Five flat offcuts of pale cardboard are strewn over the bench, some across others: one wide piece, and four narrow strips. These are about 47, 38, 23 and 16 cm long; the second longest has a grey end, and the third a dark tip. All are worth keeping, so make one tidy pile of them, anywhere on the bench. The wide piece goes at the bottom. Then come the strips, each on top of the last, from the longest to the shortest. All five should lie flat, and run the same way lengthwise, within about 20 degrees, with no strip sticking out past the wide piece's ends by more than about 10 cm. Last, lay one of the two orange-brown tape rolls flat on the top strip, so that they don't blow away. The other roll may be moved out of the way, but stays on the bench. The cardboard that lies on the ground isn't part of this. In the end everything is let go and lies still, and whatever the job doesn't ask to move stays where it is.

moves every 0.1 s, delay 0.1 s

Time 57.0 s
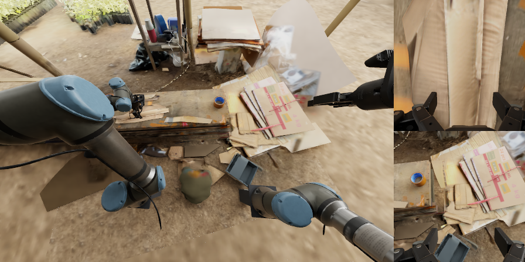C565 R610586321502588547600501494088 L377687379500600500521500402088

L500494501
L500498501
hold
hold
hold
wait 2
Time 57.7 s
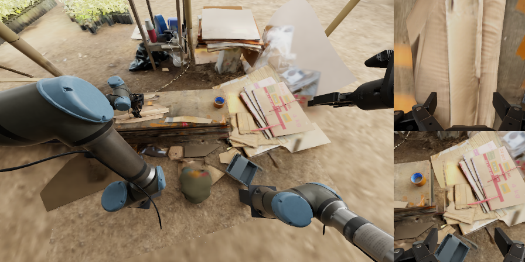C565 R610586321502588547600501494088 L377685380500600500521500402087

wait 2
L511498503500501500500
L540491508500503500500
L582482513500506500500
L622472512500509500500
L648467502500511500500
L601477497500507500500
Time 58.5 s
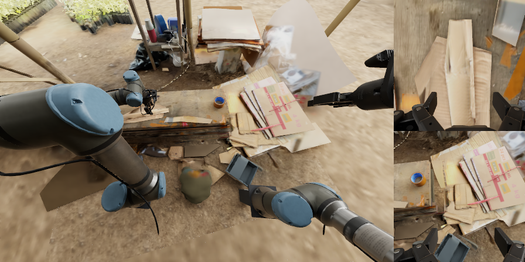C565 R610586321502588547600501494088 L415677384500600500511500401087

L604476486500507500500
L610474474500507500500
L600476476500507500500
L583480471500506500500
L569483471500506500500
